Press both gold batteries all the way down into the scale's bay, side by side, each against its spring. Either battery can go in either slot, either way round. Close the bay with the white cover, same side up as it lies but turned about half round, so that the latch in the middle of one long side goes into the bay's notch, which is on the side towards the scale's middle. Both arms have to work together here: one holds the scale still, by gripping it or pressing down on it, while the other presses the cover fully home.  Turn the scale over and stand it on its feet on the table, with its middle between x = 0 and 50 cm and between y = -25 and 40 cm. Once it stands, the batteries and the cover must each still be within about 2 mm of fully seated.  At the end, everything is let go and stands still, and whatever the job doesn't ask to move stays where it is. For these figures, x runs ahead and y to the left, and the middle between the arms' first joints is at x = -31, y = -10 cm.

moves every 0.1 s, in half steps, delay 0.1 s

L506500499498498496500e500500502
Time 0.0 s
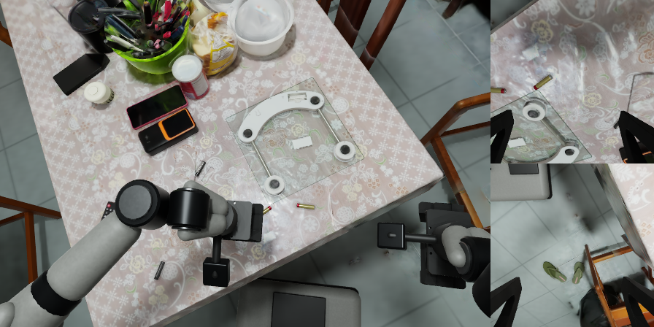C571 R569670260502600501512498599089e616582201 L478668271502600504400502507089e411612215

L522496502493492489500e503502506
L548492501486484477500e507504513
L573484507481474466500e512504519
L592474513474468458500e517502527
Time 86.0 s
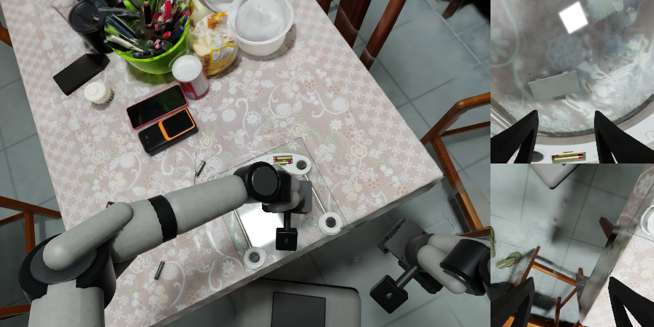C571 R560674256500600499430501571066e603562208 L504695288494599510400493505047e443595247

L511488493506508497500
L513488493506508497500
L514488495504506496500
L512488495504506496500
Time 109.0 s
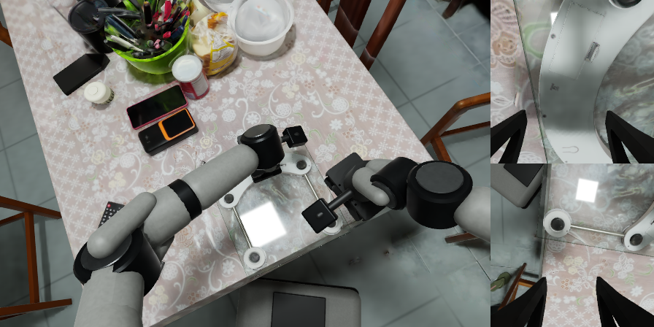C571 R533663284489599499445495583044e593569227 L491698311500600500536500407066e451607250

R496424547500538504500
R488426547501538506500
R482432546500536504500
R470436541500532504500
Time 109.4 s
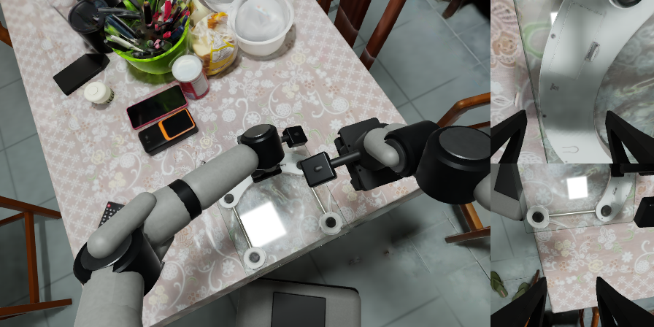C571 R533647293486599503471493595044e592565227 L491698311500600500536500407066e451607250

R456438542500532504500
R450438545503534506500
R442442544503536506500
R436446544502536504500
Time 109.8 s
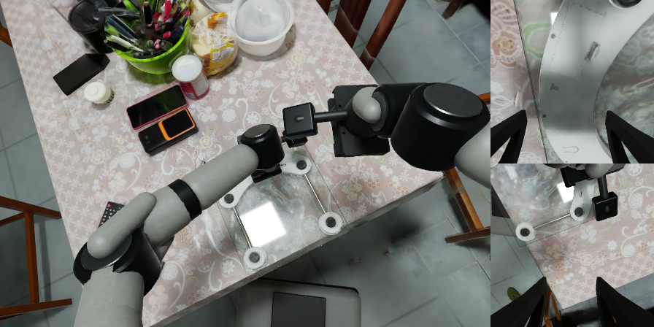C571 R527636301484598507493492599044e586563230 L491698311500600500536500407066e451607250

R432452543504534504500
R429456537504530504500
R442474526504522504500
R458488518504514502500
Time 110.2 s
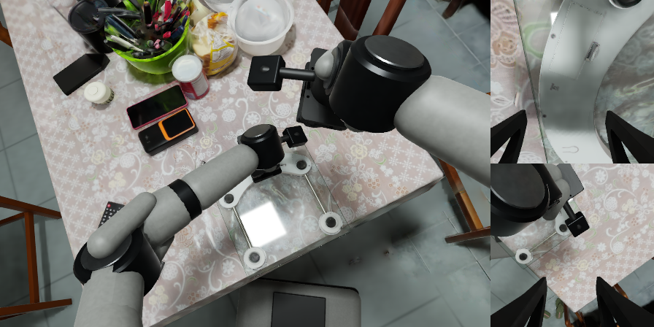C571 R514624310484598514521490597044e573562237 L491698311500600500536500407066e451607250

R471498513502512502500
R479498512500510502500
R481500508500506502500
R484504506500506500500
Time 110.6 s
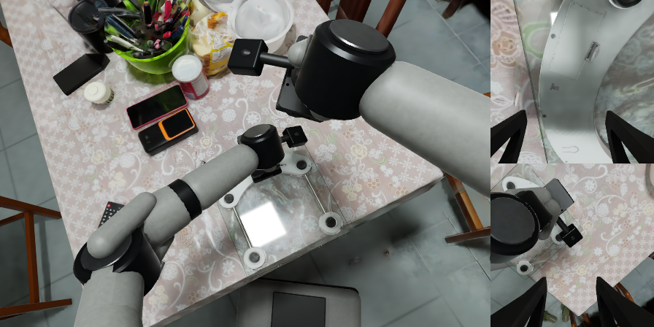C571 R509622313484597517529488595044e567563240 L491698311500600500536500407066e451607250

R484502506
R484502506500504500500
R487500507500506500500
R487500507502506502500
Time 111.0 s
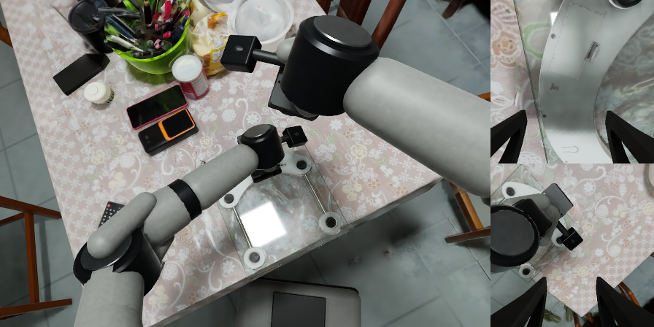C571 R507621314485597517532488594044e564563241 L491698311500600500536500407066e451607250

R490502505
R494506503
R498506500e492496499
R496504500e492494499
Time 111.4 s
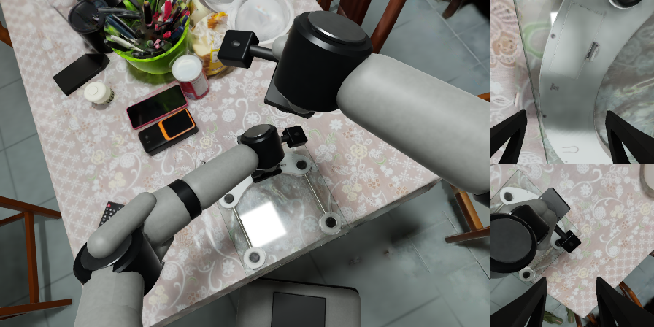C571 R506621314484597518535488593044e563564241 L491698311500600500536500407066e451607250

R498504504
R498502504
R498502502
hold
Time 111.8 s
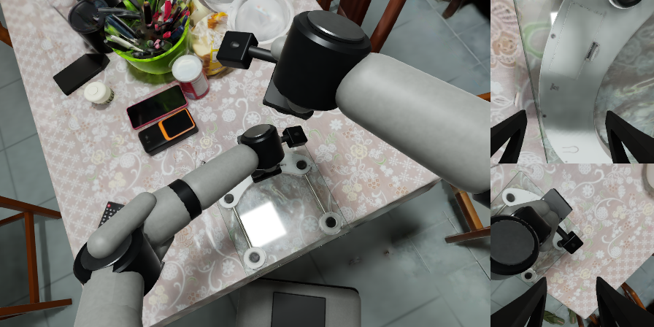C571 R506621314484597518535489593044e563563241 L491698311500600500536500407066e451607250

hold
hold
hold
hold
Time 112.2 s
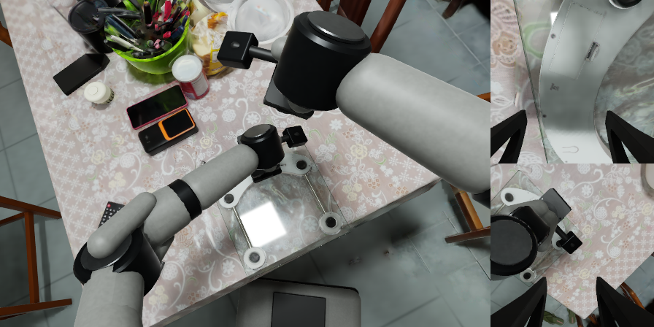C571 R506622315484597518535488593044e563563241 L491698311500600500536500407066e451608250

hold
L500504498
L500508496
L502508496
L500510498
L500512502
L500512502
L500512502
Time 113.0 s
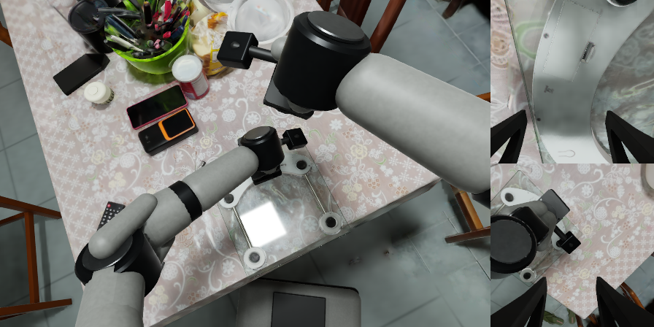C571 R506622315484597518535488593044e563563241 L491700310500600499537499407066e451608250

L500512504
L501512506
L503514506
L503514506
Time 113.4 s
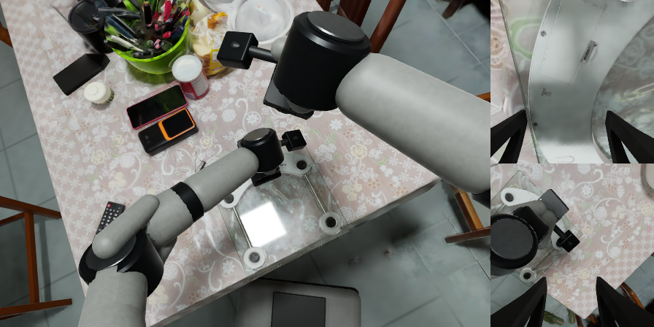C571 R506622315484597518535488593044e563563241 L490702310500600499537499407066e452610250

L503510506
L503510506
L503510506
L502508504
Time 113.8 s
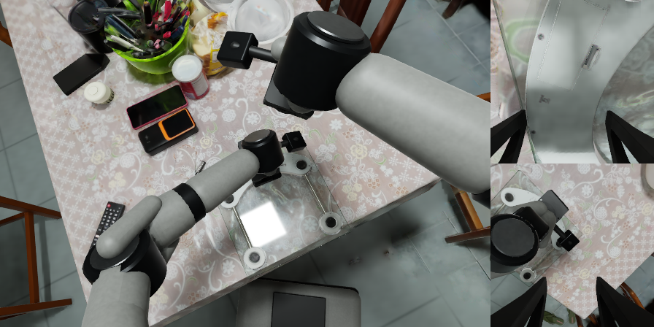C571 R506622315484597518535488593044e563563241 L490703310500600499537499407066e452611250

L502506504
L503504506
L500500500500500500500
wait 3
L503500506500500500493
L503500510500500500493
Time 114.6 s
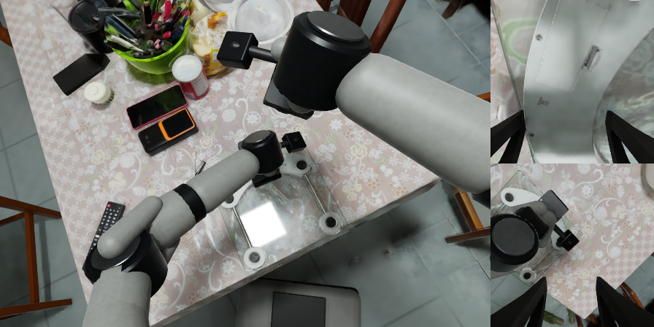C571 R506622315484597518535488593044e563563241 L490704310500600499537499407065e452611250

L503500508500500500460
L504502502500502500460
L504500502500502498460
L504500502500502498460
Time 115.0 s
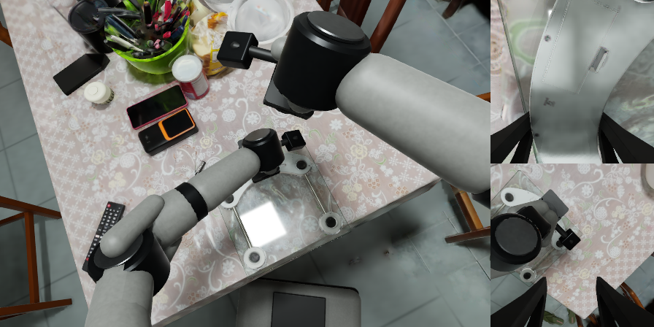C571 R506622315484597518535488593044e563563241 L490704311499600499538499408052e453611250

L504500502500502500460
L504486502502504498490
L504474504
L504456502
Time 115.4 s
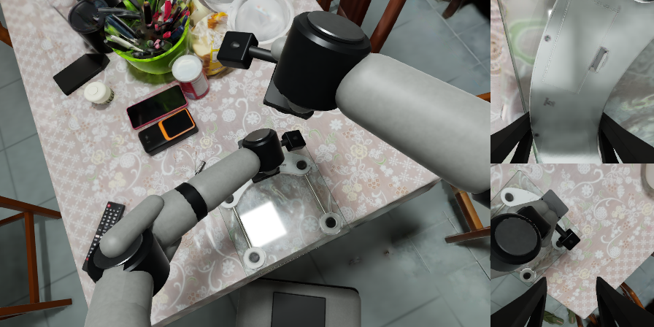C571 R506622315484597518535488593044e563563241 L490704310499600499537499407052e452611250

L505434506
L502410520511494487490
L499398532518486474490
L489414535521480470490
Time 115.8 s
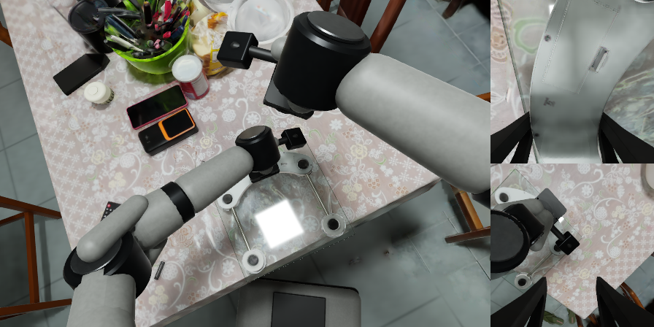C571 R506622315484597518535488593044e563563241 L491697309503600499537498407052e448607249

L477438530519478472490
L482456520517480472490
L494456517517484470490
L502446526523486470490
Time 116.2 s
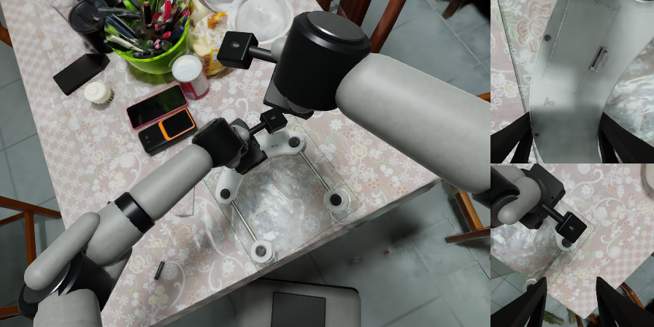C571 R506622315484597518535488593044e563563241 L487685313521597513551500414052e435607242

L503440530525484469490
L499442528527482471490
L498446522527484471490
L502448520527484471490
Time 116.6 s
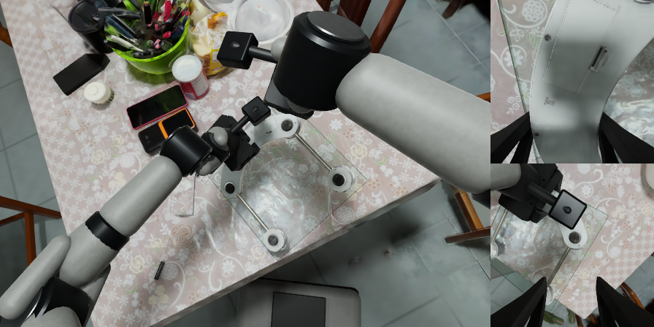C571 R506622315484597518535488593044e563563241 L486677317538587532562502422052e425611234

L502446522527484471490
L502444524530484473490
L504444524532484475490
L506446524534484475490
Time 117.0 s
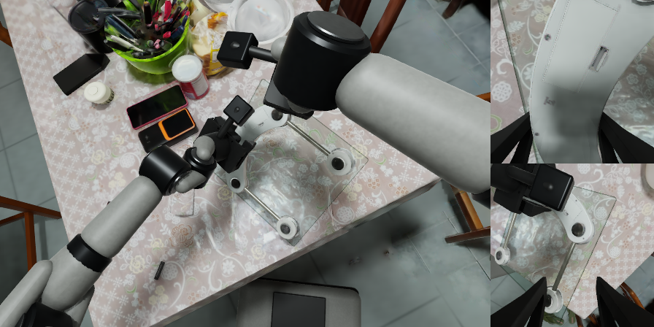C571 R506622315484597518535488593044e563563241 L484672319545575548571502430052e420614227

L508446523534484475490
L508446521534484475490
L506444524536484474490
L508444523536484476490e503546472
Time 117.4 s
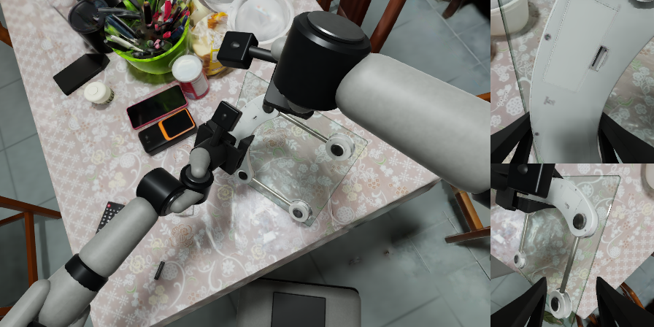C571 R506622315484597518535488593044e563563241 L483668322548556568581504441052e417619219

L508446521538482478490e509556471
L512448521540482478490
L518450516538484476490
L514446521540484478490
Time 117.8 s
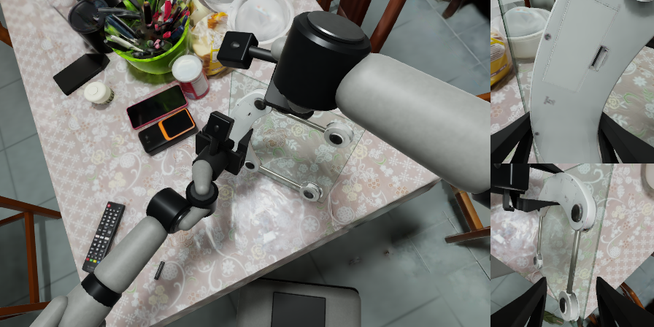C571 R506622315484597518535488593044e563563241 L483666324543536583588505452052e419629213

L506444525542482480490e546578476
L504450522542484482490e555584471
L507456515542488480490
L511460509542496480490
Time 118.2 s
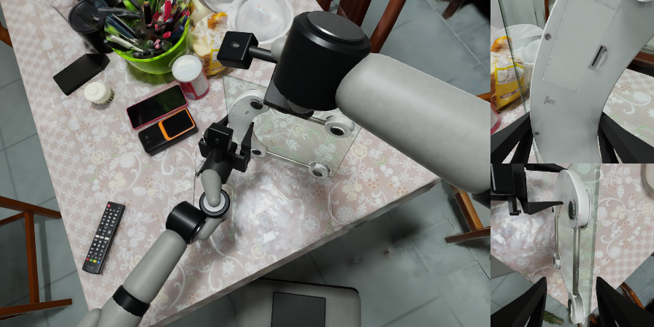C571 R506622315484597518535488593044e563563241 L483664327535512593593506464052e427643208

L509456507542502480490e561558482
L513452507531502485490e543540488
L509452505517500490490
L507448507514500495490
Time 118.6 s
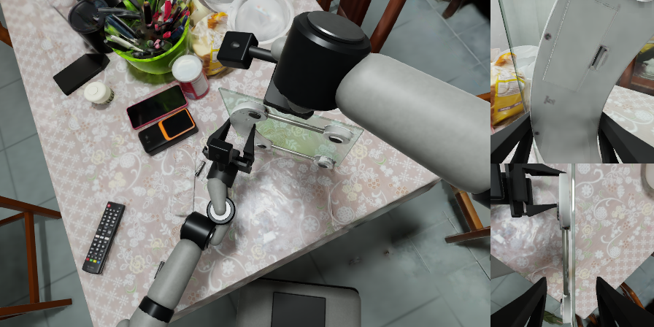C571 R506622315484597518535488593044e563563241 L483665326535495594594505465052e435652204

L503444510514500495490
L503444510514500495490
L503444510514500495490
L503450510512500495490
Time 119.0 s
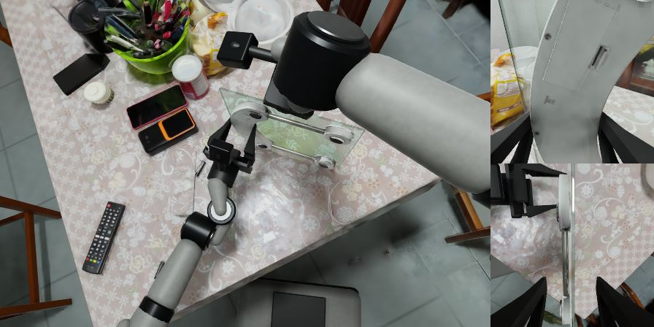C571 R506622315484597518535488593044e563563241 L484664326535494593594505465052e435652204

L501468506508500497490
L498488502
hold
hold
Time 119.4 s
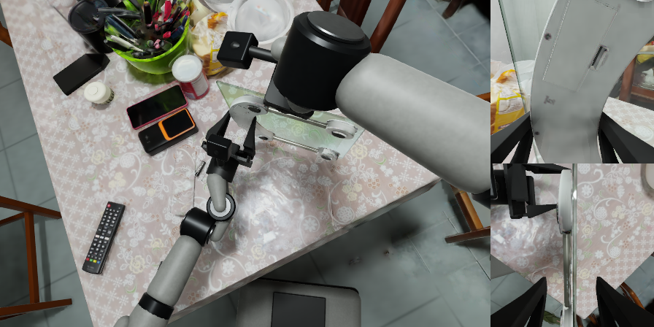C571 R506622315484597518535488593044e563563241 L484659328535489593594505465052e435651205

hold
R500504504502500500500
R501506508506498501500
R497524510504498502500
R493538507
R495536507
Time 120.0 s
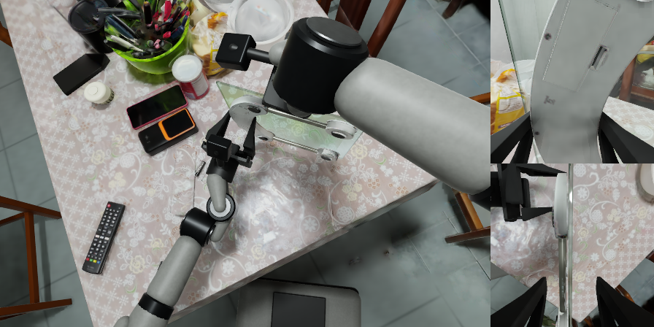C571 R505624316484596521534485593044e563565242 L484659328535489593594505465052e435651205

R492532505
R495528507
R499526506
R498522504
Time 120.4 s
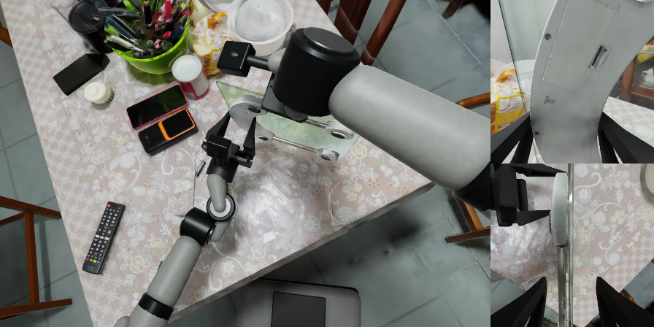C571 R504629317483596521534486593044e562568243 L484659328535489593594505465052e435651205

R498514504
R498512502
R500512504
R500516504
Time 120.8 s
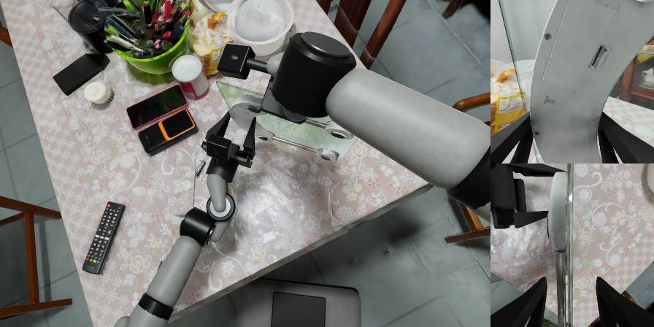C571 R504631318483596521534486593044e562570244 L484659328535489593594505465052e435651205

R500514504
R500512502
R498510502
R500510502
